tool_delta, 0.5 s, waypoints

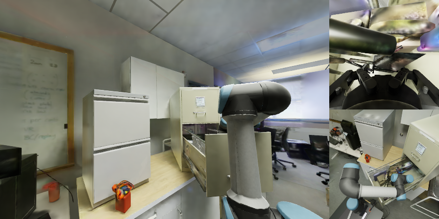R 367 336 832, -39 89 -23, -15 18 97, 85. Camera 543, 0 -3 100, 100 2 0

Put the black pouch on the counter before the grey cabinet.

R499501501500500500458
